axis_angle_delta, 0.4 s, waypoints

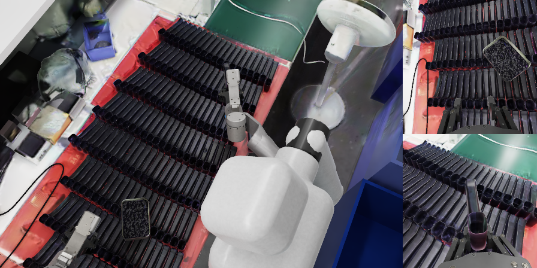R 303 -500 127, 41 -75 -52, -85 -52 8, 23. L 430 174 257, 23 -57 -79, -97 -3 -26, 42. Camera 53 208 1379, 19 -36 -91, -89 -46 0

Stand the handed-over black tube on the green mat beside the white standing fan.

right position: -9.1 -14.2 0.0; rotation: 0.27 -0.09 -0.96 28.4; gripper: 0.0
left position: 0.1 0.1 0.0; rotation: 0.37 -0.18 0.91 0.1; gripper: 4.2
